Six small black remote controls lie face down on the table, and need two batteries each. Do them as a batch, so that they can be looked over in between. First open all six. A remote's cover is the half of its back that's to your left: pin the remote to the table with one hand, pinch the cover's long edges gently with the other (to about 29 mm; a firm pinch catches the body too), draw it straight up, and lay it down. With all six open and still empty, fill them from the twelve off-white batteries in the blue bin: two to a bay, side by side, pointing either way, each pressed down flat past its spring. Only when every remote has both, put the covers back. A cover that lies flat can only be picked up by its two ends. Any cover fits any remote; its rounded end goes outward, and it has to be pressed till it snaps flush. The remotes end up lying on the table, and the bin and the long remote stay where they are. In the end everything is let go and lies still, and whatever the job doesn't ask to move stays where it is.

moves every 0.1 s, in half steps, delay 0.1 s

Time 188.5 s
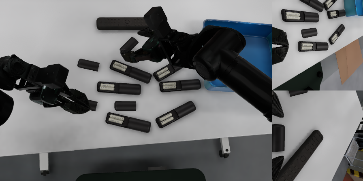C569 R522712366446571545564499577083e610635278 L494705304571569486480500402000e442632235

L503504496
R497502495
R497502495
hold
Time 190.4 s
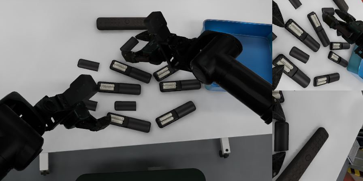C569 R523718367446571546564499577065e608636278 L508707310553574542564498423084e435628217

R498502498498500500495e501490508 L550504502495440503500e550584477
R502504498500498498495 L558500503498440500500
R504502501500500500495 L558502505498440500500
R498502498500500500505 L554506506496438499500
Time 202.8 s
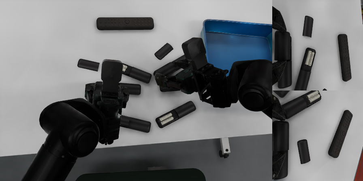C569 R554713344466578552583499555074e640645263 L509711325501580561600501497065e463657219

R496502497 L502488510
R496502497 L501488508
R497502495 L501488508
R498502498 L503488509
R498500498 L503490507
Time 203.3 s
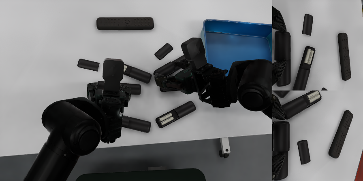C569 R553714344466578552583500555074e640645263 L508710326501579561600501497065e464657220

L501494504
L501496504
hold
hold
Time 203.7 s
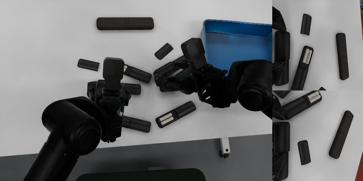C569 R553714344466578552583500555074e640644264 L509709327501579562600501497065e464657220

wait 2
R500484516500496500500 L500510500
R501466531500492500500 L500518502
R504470576502484500509 L500522498
R506488606502478500509 L501520496
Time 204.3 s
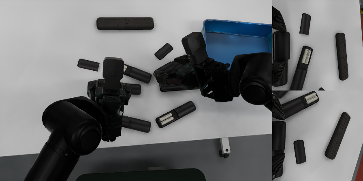C569 R552710349461578548579501562075e638641268 L509711327501578562600501498065e465657220

R513508595505482497508 L501514496
R508520564502484498500 L501512496
R506520525500490498500 L500508498500500500514
R508506511 L500508498500500500511
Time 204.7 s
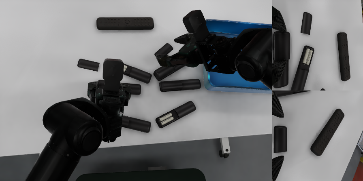C569 R553712363456578545571500570083e634634275 L509713328501578562600501498066e465657220

L500508498500500502508
L500506498
L500504498
hold
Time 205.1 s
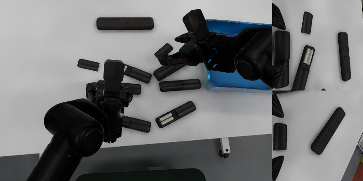C569 R553712363456578545571499570083e633634276 L509713327500578562600501498075e464657220

hold
R502516500 L486484514498504500500
R502532500 L471466532500508500500
R501536494 L431468576504512501509
R497528491 L410486599502516500509
R499516496 L412506583501514504507
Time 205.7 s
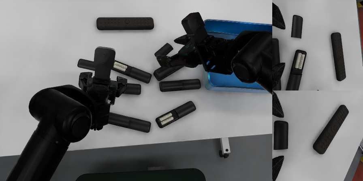C569 R554717364457578546571498570083e632635275 L500710339508579561599499488080e459652227

R499512496 L440516558502512502500
R499508496498500500476 L476518523500506500500
R497506495498500502476 L487506508
R497504495498500502480
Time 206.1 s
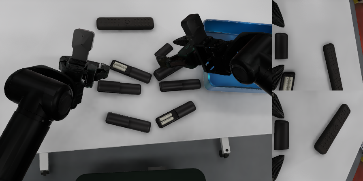C569 R554718364457578545571499570068e632636275 L492712346510578562599500483083e455647233

R499504496498500500491
R499504496498500500495
R499504496498500500495
R500504498500500500495
